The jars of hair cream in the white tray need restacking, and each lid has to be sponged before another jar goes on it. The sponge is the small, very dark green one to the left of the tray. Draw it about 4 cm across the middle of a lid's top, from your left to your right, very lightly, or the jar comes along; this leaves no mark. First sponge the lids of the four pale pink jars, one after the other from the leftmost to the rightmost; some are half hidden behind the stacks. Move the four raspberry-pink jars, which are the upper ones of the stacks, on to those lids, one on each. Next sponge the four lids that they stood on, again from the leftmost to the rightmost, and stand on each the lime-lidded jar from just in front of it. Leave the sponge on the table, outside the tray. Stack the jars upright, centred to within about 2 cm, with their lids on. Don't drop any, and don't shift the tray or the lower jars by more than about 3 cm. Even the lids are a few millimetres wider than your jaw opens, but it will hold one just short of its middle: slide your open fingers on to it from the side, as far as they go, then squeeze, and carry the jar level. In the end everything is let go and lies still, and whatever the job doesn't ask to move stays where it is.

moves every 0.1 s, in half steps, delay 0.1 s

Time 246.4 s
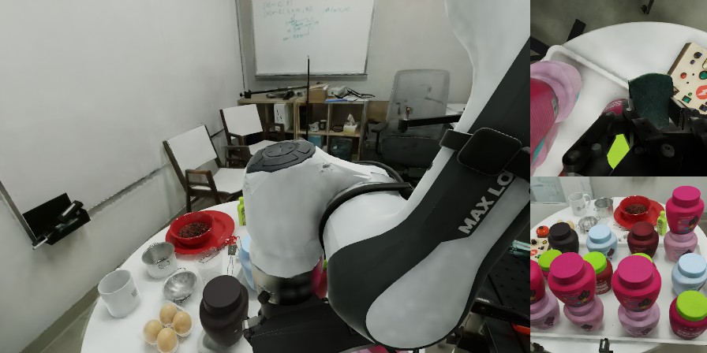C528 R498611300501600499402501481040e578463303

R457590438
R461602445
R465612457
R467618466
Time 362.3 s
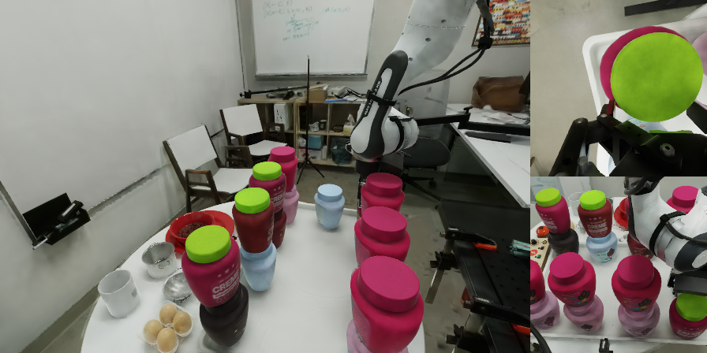C528 R577626432501600498452499412083e601466379

R510496495
R508494496
R505494497
R507492498
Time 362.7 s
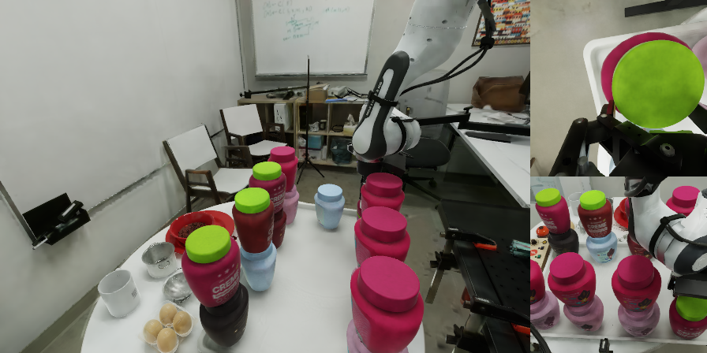C528 R578626432501600498452499412083e602466379

R507492498
R507492498
R508492496
R508492496
R508492496
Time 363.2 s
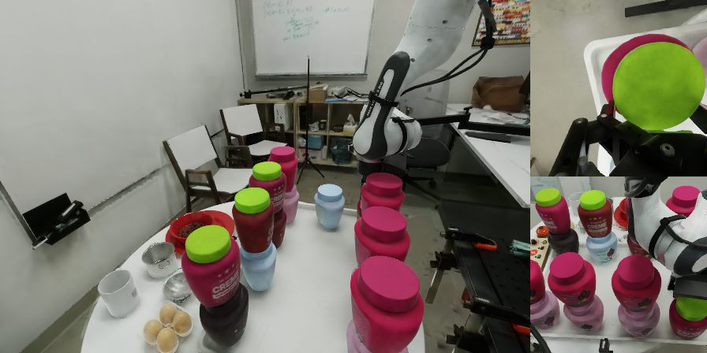C528 R578626432501600499452499412083e602466379

R508492494
R508492494
R508492494
R508492494
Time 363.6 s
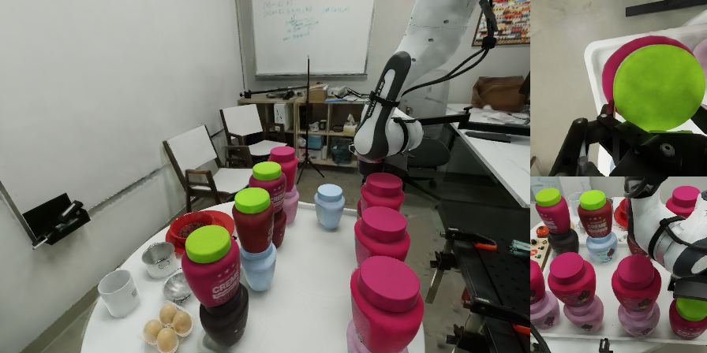C528 R579626432500600499452499412083e602466379

R508492494
R508492494
R506494495
R506494495
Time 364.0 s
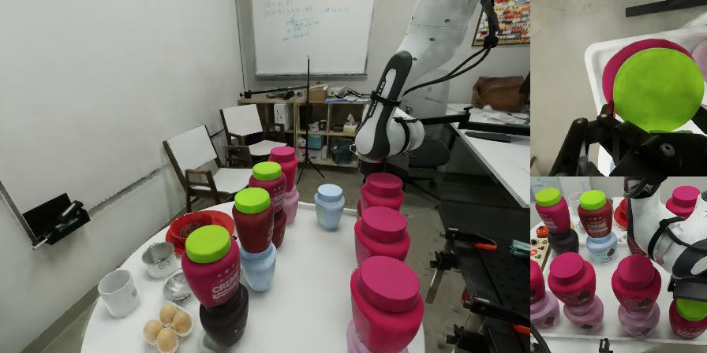C528 R580626431500600499452499412083e603465379

R505494497
R505494497
R505494497
R503494497
